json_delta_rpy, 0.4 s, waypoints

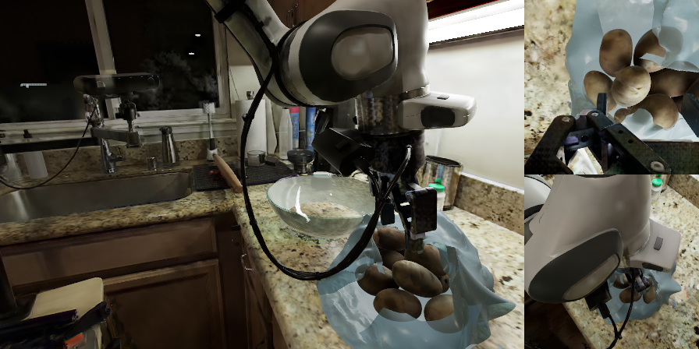R 583 -138 139, 17 -9 -98, 45 90 0, 73. Camera 226 -359 361, 45 84 -31, 88 -48 -3

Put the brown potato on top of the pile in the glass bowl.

{"arm": {"position": {"x": 3.8, "y": -3.9, "z": 1.5}, "rotation": {"roll": -0.5, "pitch": -0.4, "yaw": -0.4}}}
